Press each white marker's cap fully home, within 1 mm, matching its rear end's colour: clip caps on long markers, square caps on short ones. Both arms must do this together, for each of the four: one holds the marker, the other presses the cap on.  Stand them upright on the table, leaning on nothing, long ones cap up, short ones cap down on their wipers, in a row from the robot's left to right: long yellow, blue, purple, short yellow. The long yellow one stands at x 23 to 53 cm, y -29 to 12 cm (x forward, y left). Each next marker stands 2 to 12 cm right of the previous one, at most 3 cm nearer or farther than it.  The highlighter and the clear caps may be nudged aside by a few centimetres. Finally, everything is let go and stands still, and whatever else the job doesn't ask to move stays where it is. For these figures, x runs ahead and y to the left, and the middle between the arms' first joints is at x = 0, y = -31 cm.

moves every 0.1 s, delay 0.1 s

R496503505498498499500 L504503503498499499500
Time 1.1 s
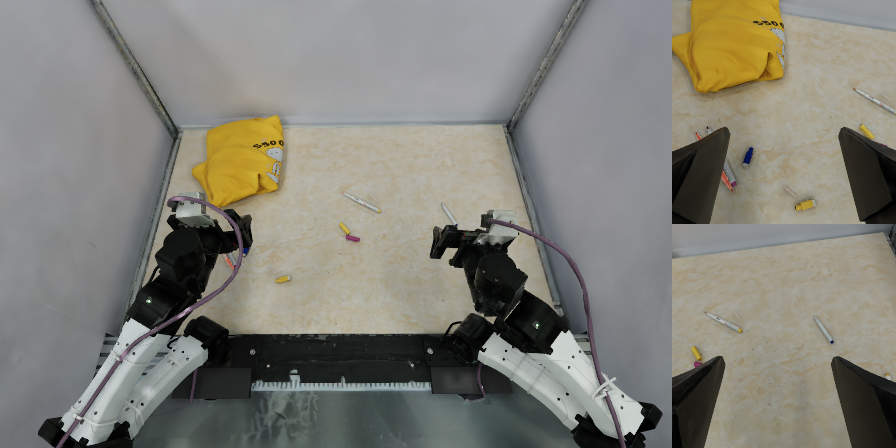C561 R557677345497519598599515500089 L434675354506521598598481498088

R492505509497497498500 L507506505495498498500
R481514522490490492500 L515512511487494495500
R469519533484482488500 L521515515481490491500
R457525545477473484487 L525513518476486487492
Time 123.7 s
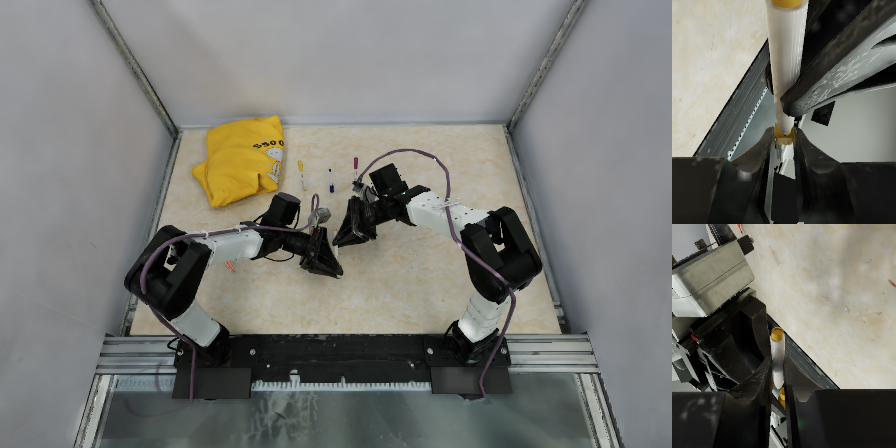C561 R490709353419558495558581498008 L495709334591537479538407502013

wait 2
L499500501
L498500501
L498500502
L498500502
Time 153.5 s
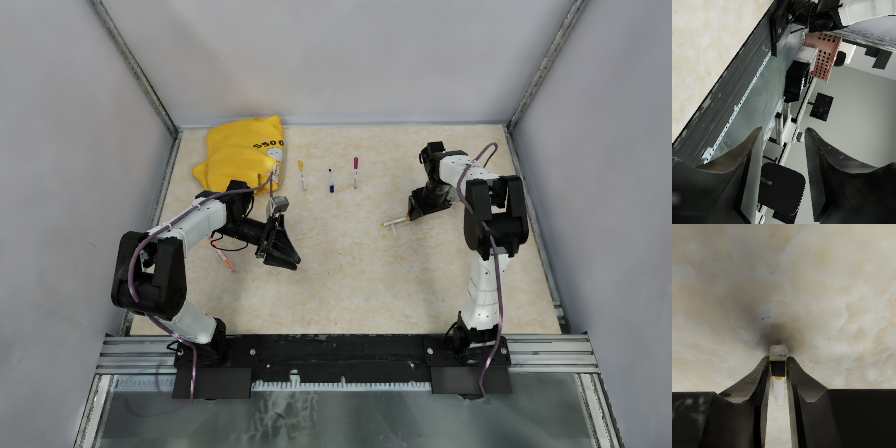C561 R548738386495600505528507404013 L470699336591536480538407502031

R507501500507496503490
R499505505506496503490
R498504505505497502490
R498502504504497501490
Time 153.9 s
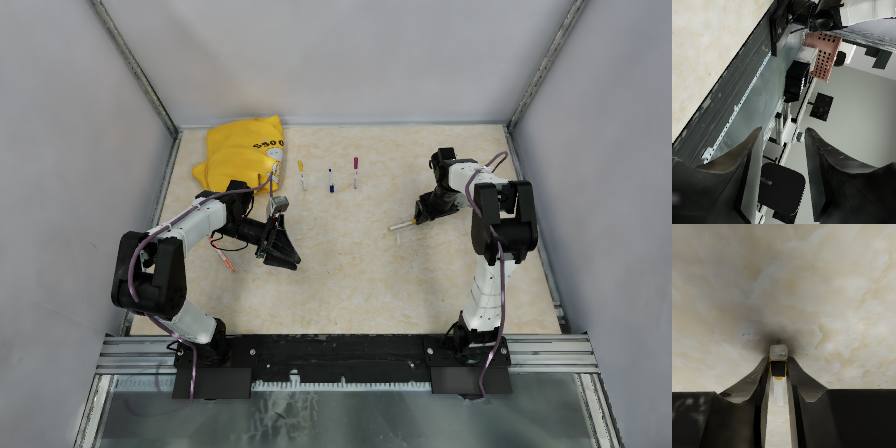C561 R552739385493599509529510405013 L470699336591536480538407502032

R498501504503498501490
R499501503503498501490
R499502502503498501490
R499501501502498501514
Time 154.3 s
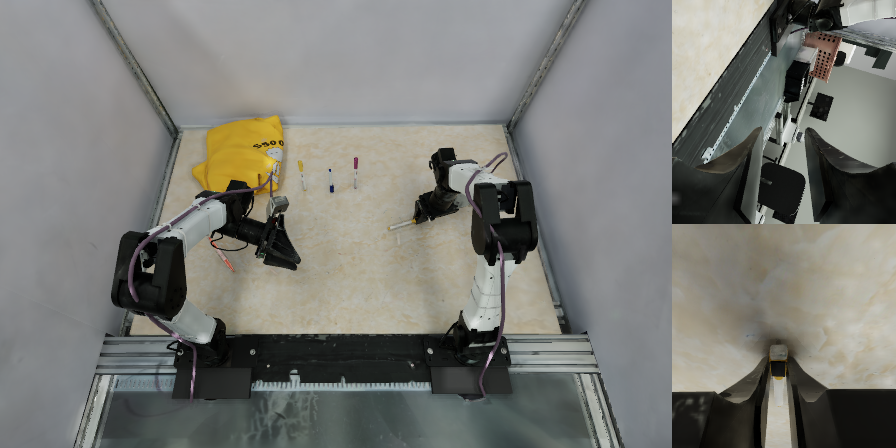C561 R551739385493599510530512405013 L470699336591536480538407502032

R500501501502499501513
R500499501502499501513
R501499497
R501490496
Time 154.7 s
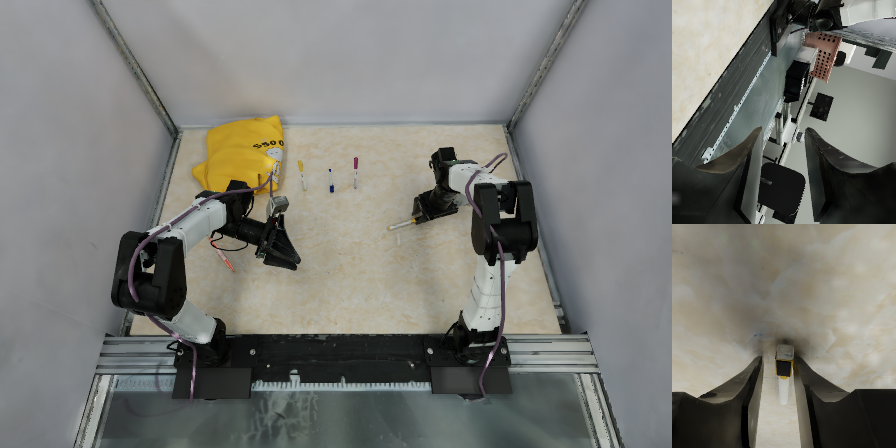C561 R551739387492599513530515406025 L470699336591536480538407502032

R501481496
R500471496500498500500
R500462497500497500500
R498454500502484499500
R495450504505470498500
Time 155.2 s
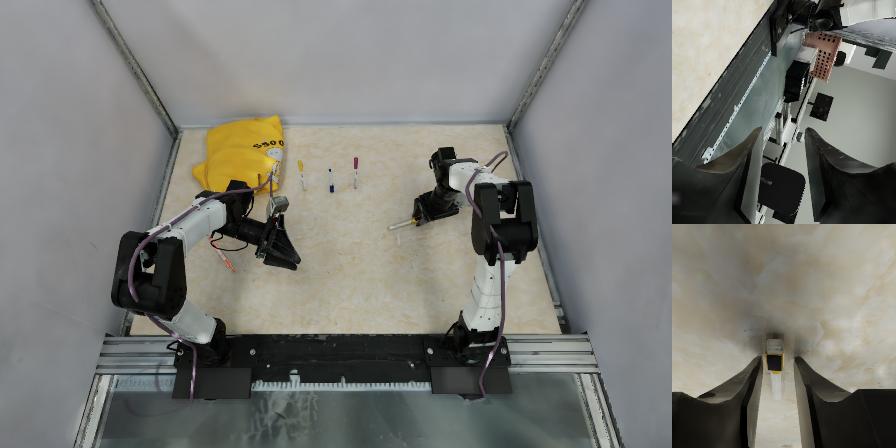C561 R551738385492599508531511405025 L470699336591536480538407502032

R493453502506458498500
R493459498505451498500
R490466493503447498500
R488472491502444498500
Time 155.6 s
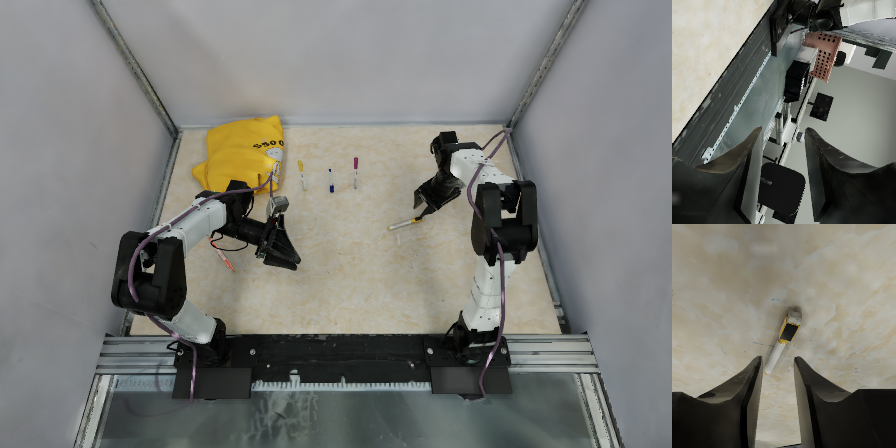C561 R551728387492599510560513421025 L470699336591536480538407502032

R488479491501443498500
R488485490500443498500
R489487491500443498500
R489486493501444498500
